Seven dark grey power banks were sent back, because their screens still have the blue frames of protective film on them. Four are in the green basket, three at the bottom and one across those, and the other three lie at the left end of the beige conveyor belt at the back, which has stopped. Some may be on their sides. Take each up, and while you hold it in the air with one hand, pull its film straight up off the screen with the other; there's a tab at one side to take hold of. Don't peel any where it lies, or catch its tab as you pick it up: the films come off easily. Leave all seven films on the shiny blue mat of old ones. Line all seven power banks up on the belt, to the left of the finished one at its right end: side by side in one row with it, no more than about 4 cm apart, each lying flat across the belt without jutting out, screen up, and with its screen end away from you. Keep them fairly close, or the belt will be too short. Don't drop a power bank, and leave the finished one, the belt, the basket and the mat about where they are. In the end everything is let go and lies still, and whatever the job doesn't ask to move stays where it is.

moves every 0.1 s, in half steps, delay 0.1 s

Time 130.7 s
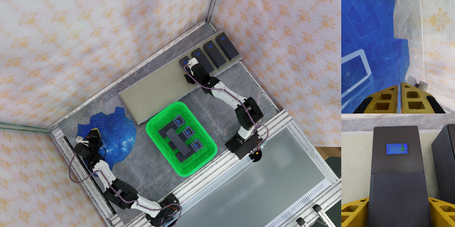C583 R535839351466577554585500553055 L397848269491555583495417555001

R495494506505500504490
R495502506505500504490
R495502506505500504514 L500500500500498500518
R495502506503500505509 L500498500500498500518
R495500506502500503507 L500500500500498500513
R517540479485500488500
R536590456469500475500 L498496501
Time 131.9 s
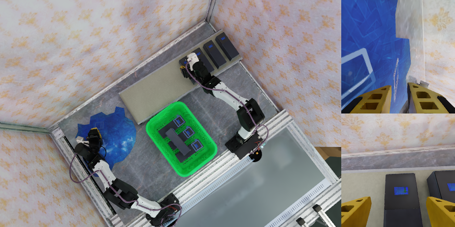C583 R530827357457562565584503554063 L398849269491556583494417555017

R541466446472500476500 L501424456
R535422430477500480500 L496378459503500505500
R530394412480498485500 L498350468504504507500
R528432389479498483500 L514358485508510504500
R519486371474498479500 L524376500508514502500
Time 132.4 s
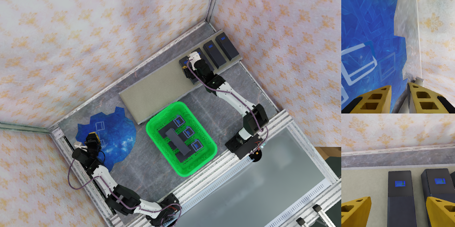C583 R532813353458565563584502554063 L398840262490556582492417556017

R519532364470498474500 L533392506508516502500
R529552396469502473500 L529418504506512501500
R537556398471504471500 L538422513510516500500
R538546396475506474500 L545420523516520502500
R532542377476502475500 L554412533518524502500
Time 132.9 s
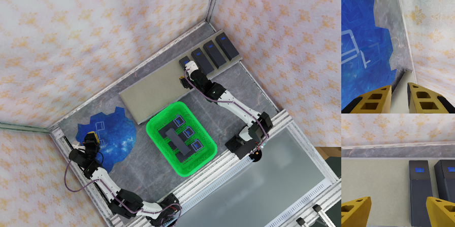C583 R527810337456569558581503558063 L400830263494554584493416553017

R534534400477502477500 L547416531517520503500
R538534406479504476506 L552414537519522504521
R541538404479506473506 L553414539521522503521
R538540385479504473500 L556414544524524503512
R541536404482504474500 L545416537522520504500
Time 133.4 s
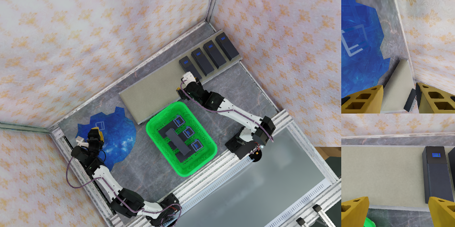C583 R523810319454572553579505562069 L409827269506548587495413549038

R549536411481506472505 L543416538525520505514
R549536411483508471505 L544416540525522505513
R546536394483504471500 L550416546528524505507
R547532413485504471500 L543422538523520506500
R553528421488506472500 L546424539525520505500
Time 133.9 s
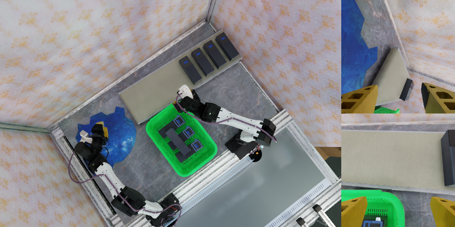C583 R519811305454575548577507564073 L416822274515541590498409542051

R554528420489508469500 L546428539524522503500
R549526401489504469500 L551428543526524502500
R550522425490504471500 L541438535521520503500
R550516432491508472500 L543440538523520501500
R548512431494508473500 L544444540523522501500
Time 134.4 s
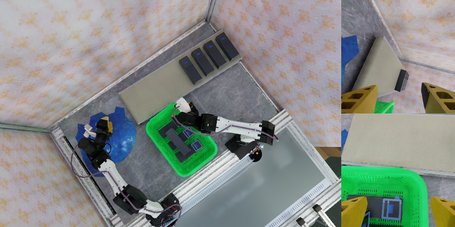C583 R518812290454578542575508566073 L424816280524532592501406533051

R544514415494506470500 L550446546524524500500
R546520432496504469500 L540458538520520501500
R550526442496508466500 L540466538519520499500
R551532439497508463500 L540470538518522498500
R544530422497504463500 L546468543518524498500
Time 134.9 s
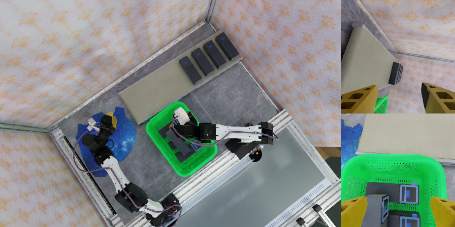C583 R515810275452579538574512567073 L431811286533522592503403523051

R548528443501504466500 L539470536516520499500
R551532451502506464500 L542466537516520499500
R553536450504508463500 L542466537518522498500
R547538434505506465500 L544466540519522499500
R550536452505506465500 L537474533516520499500
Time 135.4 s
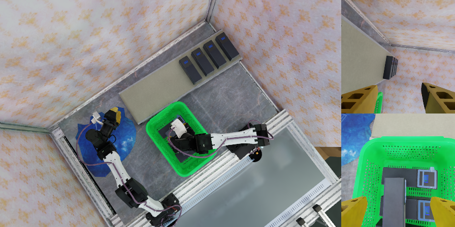C583 R512811260453582533572514568073 L438807293543514589503401514051

R554542473509508467500 L534476528514516500500
R554544487510508469500 L527474523512514499500
R554548487512506468500 L525476522512512499500
R554550487512504468500 L522478521510512500500
R553550496512506468500 L521482520508512502500
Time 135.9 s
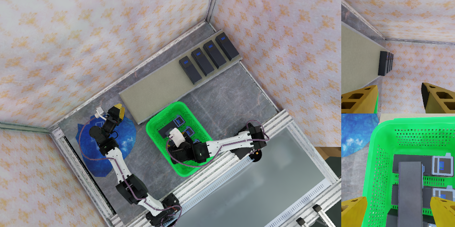C583 R511815250454584530572515568073 L443805297550508586502400508051

R553546500513506469500 L517486518507510500500
R553542507514506471500 L513488513506508501500
R552542508514504471500 L513490513506508501500
R553546510516504470500 L515490514506508501500
R554550509516504470500 L516490516506508501500
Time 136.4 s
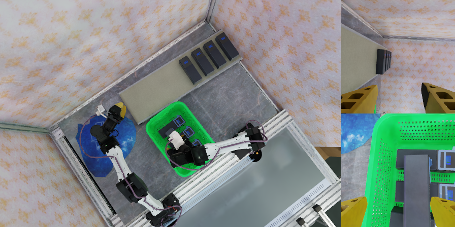C583 R510817247454584530572516567073 L445804298552506585502400505051

R556554508515504468500 L516490516506508501500
R556548511516504470500 L513490513506506501500
R555540516516504470500 L510490510504506502500
R556536518516504470500 L508492509
R557536519517504469500 L507494510
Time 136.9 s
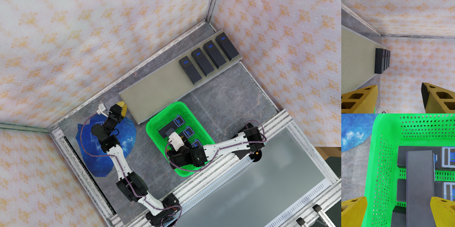C583 R510819245454584529572516567073 L446803299554504584502400503051

R557536519517504469500 L506496508
R557536519517502469500 L506498508
R557532519515502468500 L505502504
R555526521511502471500 L503504501
R551518518509502474500 L500504500
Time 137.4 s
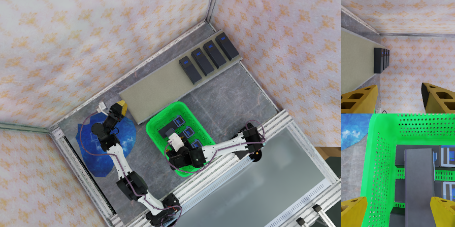C583 R511822246457584532573512567073 L447802300556503583503400502051

R543514514509500477500 L500504500
R537512511506500481500 L498504501
R530508509506500484500 L498504501
R522506507504500488500
R514504503503498493500
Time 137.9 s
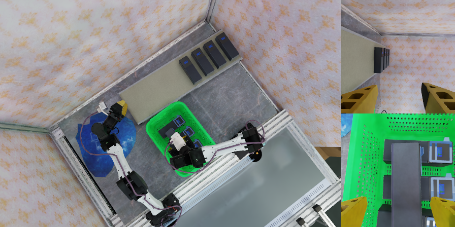C583 R516823247464586536575504566073 L447802300556504583503400502051

R506500501
hold
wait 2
R501510502
R502520503
R499528506
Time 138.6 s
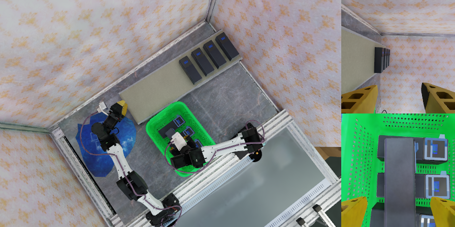C583 R518825248468587537575499567073 L447802300556504583503400503051

R491524504497498507500
R482510502497498509500
R478506500495498511492
R477504501495498511492
R479508502497500509495
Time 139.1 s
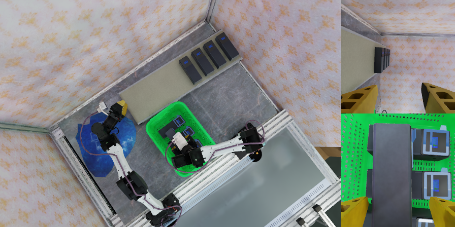C583 R520831249470588537574497567068 L447802300556504583503400503051

R479510502496500508500
R479510502496500508492
R481514503496500508492
R482514505497500507495
R482510505496500505500
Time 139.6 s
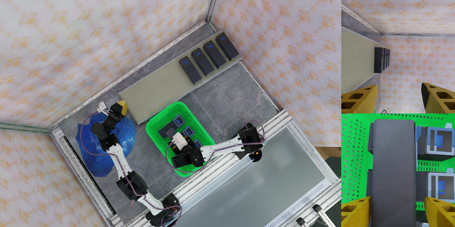C583 R519833248468587537574499567058 L447802300556504583503400503051

R482504505496500505500
R483502504
R485502503
R485502503
R487504502
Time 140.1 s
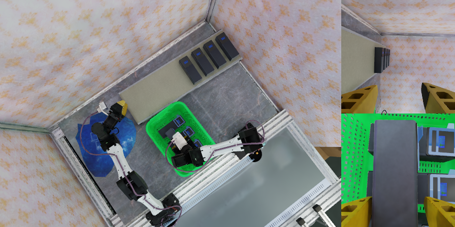C583 R519834249467587537574500567058 L447802300556504583503400503051

R490504500
R495502496
R498500497
hold
hold
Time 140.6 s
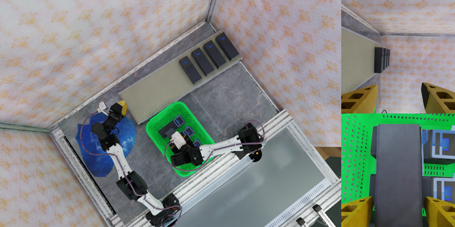C583 R517834249466587536574501568058 L447802300556504583503400503051

hold
R502498499500500500460
R500498500500500500460
R500498500500500500460
R500498500500500500460
